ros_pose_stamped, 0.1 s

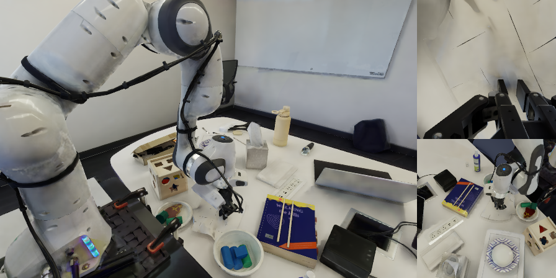R 441 -83 17, 0 -1 -100, 7 100 -1, 18. Camera -11 -472 650, 63 64 -44, 71 -71 -2
pose: {position: {x: 0.4407, y: -0.0826, z: 0.0167}, orientation: {x: 0.034, y: 0.999, z: -0.004, w: 0.002}}
gripper: {position: 0.0180}

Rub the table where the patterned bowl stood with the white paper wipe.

pose: {position: {x: 0.5122, y: -0.0785, z: 0.0446}, orientation: {x: 0.035, y: 0.999, z: 0.001, w: -0.005}}
gripper: {position: 0.0000}
